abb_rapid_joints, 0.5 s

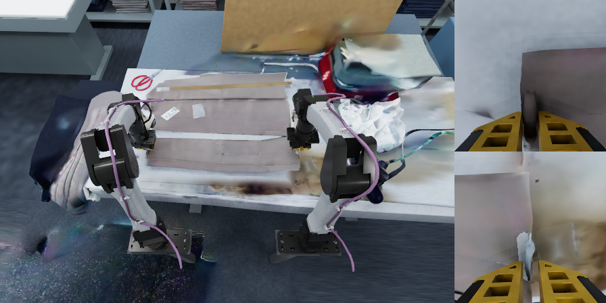R joints 4 104 77 -65 5 5, 323 -242 80, -1 -8 -100, -2 -100 8, 8. L joints 14 111 78 -56 0 16, 345 336 40, 2 1 -100, -3 -100 -1, 8. Camera -118 7 880, 47 2 -88, 1 -100 -2
T_ROB_R: MoveAbsJ [3.9,103.6,77.4,-64.9,4.6,4.9], vmax, fine, tool0;
T_ROB_R: g_MoveTo 8.4;
T_ROB_L: MoveAbsJ [13.8,110.6,77.6,-55.7,-0.3,15.7], vmax, fine, tool0;
T_ROB_L: g_MoveTo 8.4;

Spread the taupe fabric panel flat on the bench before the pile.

T_ROB_R: MoveAbsJ [2.8,105.1,66.2,-51.7,0.1,5.2], vmax, fine, tool0;
T_ROB_R: g_MoveTo 0.0;
T_ROB_L: MoveAbsJ [15.7,114.5,79.4,-55.2,0.2,18.7], vmax, fine, tool0;
T_ROB_L: g_MoveTo 0.0;
